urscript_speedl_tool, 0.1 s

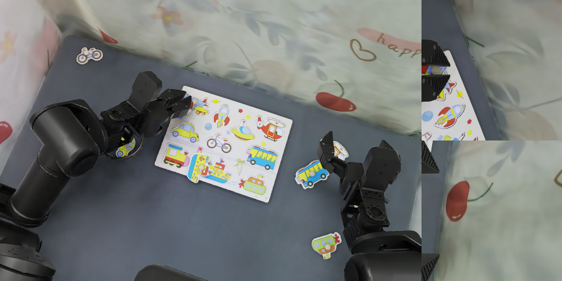R 317 878 228, 14 57 81, 98 1 -17, 108. L -67 954 339, 48 71 51, 73 -1 -68, 12. Camera 1015, 0 97 24, 100 0 0

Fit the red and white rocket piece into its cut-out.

speedl(in_tool([0.000, 0.000, 0.000, 0.00, 0.00, 0.00]), a=5) # right
rq_move(0) # right
speedl(in_tool([0.093, 0.221, 0.117, -0.95, -0.01, 0.89]), a=5) # left
rq_move(255) # left
